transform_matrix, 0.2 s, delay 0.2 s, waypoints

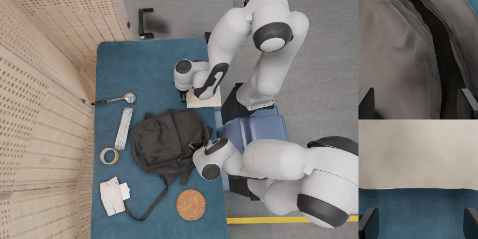R 387 -272 39, 0 0 -100, 0 100 0, 63. L 337 53 86, 7 -39 -92, -71 63 -32, 62. Camera 430 183 1195, -1 -25 -97, -100 6 0
right matrix: -1.000 0.002 -0.004 0.387 0.003 1.000 0.000 -0.272 0.004 0.000 -1.000 0.039; gripper: 0.063
left matrix: -0.705 -0.706 0.074 0.337 -0.672 0.631 -0.387 0.053 0.226 -0.322 -0.919 0.086; gripper: 0.062

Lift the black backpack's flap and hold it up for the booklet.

right matrix: -1.000 0.004 -0.005 0.386 0.004 1.000 0.000 -0.272 0.005 0.000 -1.000 0.038; gripper: 0.048
left matrix: -0.689 -0.720 0.086 0.342 -0.690 0.614 -0.383 0.041 0.223 -0.323 -0.920 0.061
